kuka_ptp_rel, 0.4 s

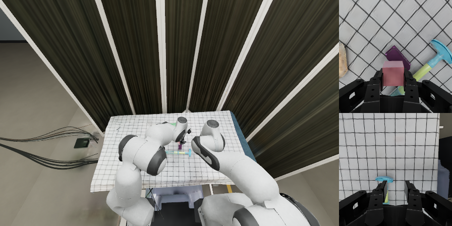R joints 5 -26 4 -156 3 130 52, 365 -192 221, 0 1 -100, -100 2 0, 31. L joints -26 19 -5 -125 3 144 -29, 482 -38 95, 0 0 -100, -76 -66 0, 29. Camera -53 49 1141, 64 0 -77, 1 -100 0

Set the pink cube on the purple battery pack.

R: GRIP(31.1)
L: PTP_REL {A1 -0.58, A2 0.40, A3 -0.37, A4 0.18, A5 0.20, A6 0.13, A7 -0.40}
L: GRIP(0.2)
